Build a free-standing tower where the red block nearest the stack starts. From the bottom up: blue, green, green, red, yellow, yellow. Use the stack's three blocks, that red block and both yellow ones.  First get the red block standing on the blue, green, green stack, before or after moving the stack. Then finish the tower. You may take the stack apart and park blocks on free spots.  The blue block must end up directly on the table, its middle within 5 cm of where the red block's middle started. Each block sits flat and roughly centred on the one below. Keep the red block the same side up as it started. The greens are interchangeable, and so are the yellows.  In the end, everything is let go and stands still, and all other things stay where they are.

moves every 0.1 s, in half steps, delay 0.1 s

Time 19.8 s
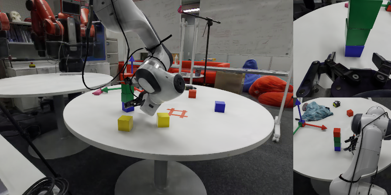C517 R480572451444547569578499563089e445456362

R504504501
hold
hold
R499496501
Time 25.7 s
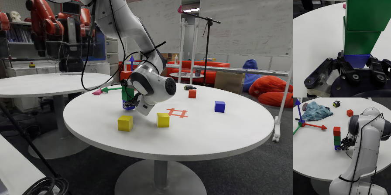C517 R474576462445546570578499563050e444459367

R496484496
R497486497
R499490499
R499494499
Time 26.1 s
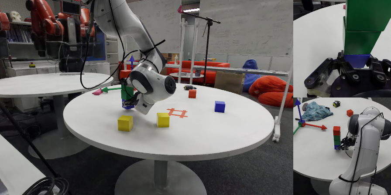C517 R474574462445546569578500562050e444457367

hold
hold
hold
hold
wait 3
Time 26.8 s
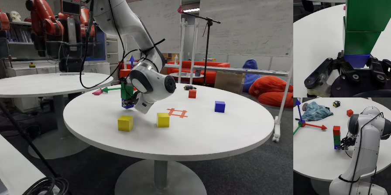C517 R473574462444546569578500563050e444457366

R493502499
R483502497
R465502496
R448500495
R436498495
R432498494
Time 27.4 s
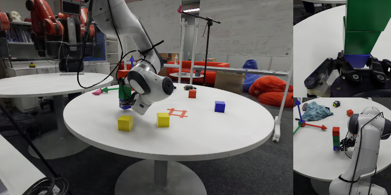C517 R469574461443544569578503563050e443456366

R431498493500500492490
R432500491499500490490
R432502491499500490490
R432502491499502490490
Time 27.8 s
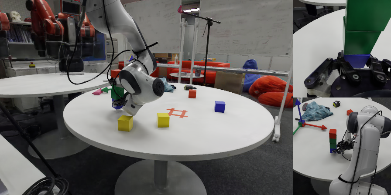C517 R459574460442543569577503563050e441452366

R432502491499502490490
R432502488499502490490
R432504488497500492490
R434504487497500492490
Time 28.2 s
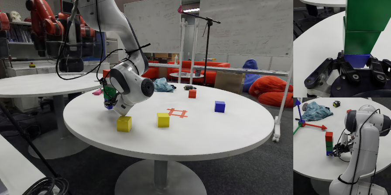C517 R449574459442542570578503563050e438448366

R435504488499500490490
R434504490499500490490
R434502490499500490490
R434502490499500490490
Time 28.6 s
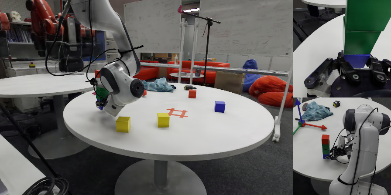C517 R439574458442542570578503563050e435445366

R435502488497500489490
R435502488497500489490
R436502487496500490490
R441502488496500490490
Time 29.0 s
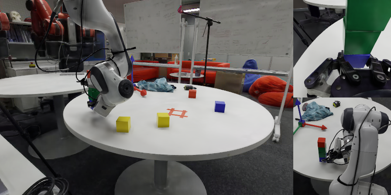C517 R430574457442542570578503563050e432442366

R453502490499500490490
R465508493499498490490
R473514493499498490490
R480518494499500490490
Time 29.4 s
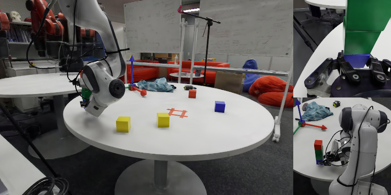C517 R422574455442542570578503563050e430440366

R483518497499500490490
R487522499499500490490
R492524500497498492490
R494528503497498492490
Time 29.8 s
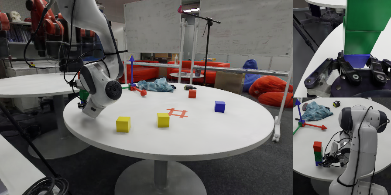C517 R420575455443543570578502562050e429440367

R497530503497498492490
R497528503497498492490
R499524504499498493490
R499522507499498493490
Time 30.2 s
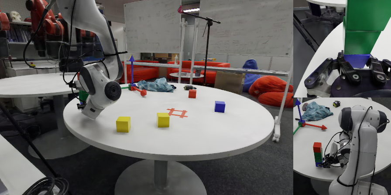C517 R420576454443543570578503562050e430440367

R501520507500498492490
R501518507500498492490
R501518507500500492490
R500516508499500493490
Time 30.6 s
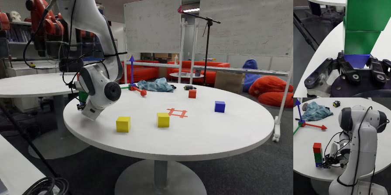C517 R420577454443544570578502563050e430441367

R500512508
R500506506
R501502504
hold
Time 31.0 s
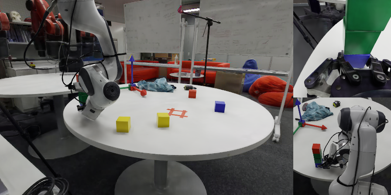C517 R419579455444545569578500563050e429441368

hold
hold
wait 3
R501502499500500500528
R501502499500500500528
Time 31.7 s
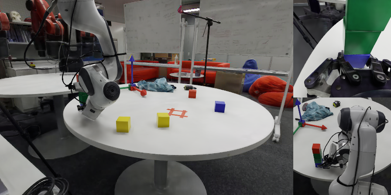C517 R419579455444546569578500563050e429441369

R501502499500500500528
R501500499500500500521
R500500497500500500512
hold
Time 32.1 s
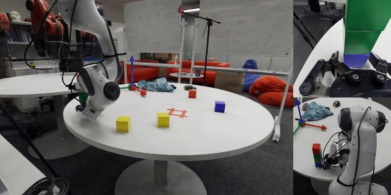C517 R420579455444546569578500563076e429441369

hold
hold
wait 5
R507490487501500501510
R517482475501500501510
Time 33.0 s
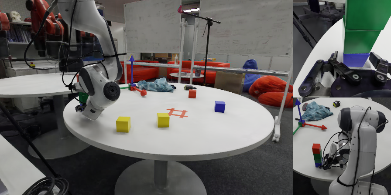C517 R420579455445546569578500563079e430441368

R533466456499500501508
R541452439
R541442434
R550438431493498501500
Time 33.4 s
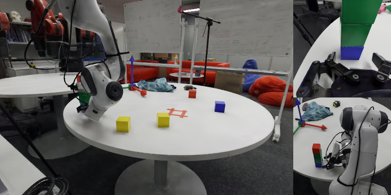C517 R426578451446546570579499561088e430440365

R555440434489502500500
R560442438484502499500
R567448445477506497500
R571456452472508494500
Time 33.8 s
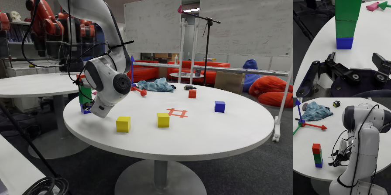C517 R436572443449550570580499559088e428435360

R568464461470510493500
R571472464466512491500
R577476466463512488500
R572478471465512490500
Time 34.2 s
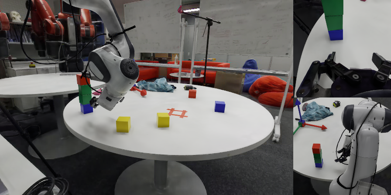C517 R448569437456561566584503554088e424430357

R578478474466512489500
R582478475465512487500
R578480476466512489500
R582478478466514489500
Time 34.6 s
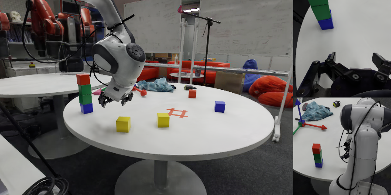C517 R461567433464574557588506548088e421428356

R585478478466514489500
R581480479468514490500
R584478479466514489500
R588480478466516489500
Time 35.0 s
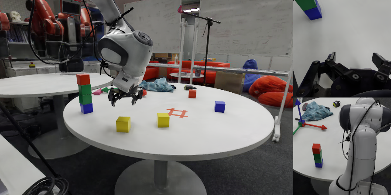C517 R475565428473585546592507540088e420427357

R582482481468514487500
R585482481468516487500
R589486479466516486500
R586490482468514487500
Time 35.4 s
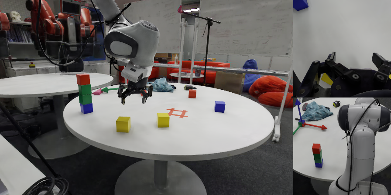C517 R486563425481591536594507533088e419428358

R592492482468516487500
R596492481466516489500
R592492482466514489500
R585494483468514490500
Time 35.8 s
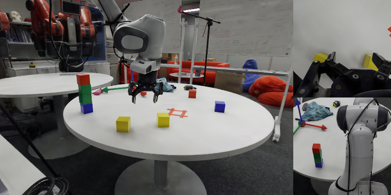C517 R499561421490597523597504525088e420429361

R574496486470512493500
R564496488473512493500
R554496489476510496500
R544494490479508496500
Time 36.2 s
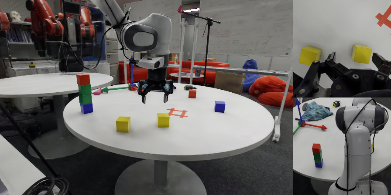C517 R509561418496599512598501518088e422433365

R535498493483506497500
R528500494484504499500
R524502493484504499500
R521502493484504499500
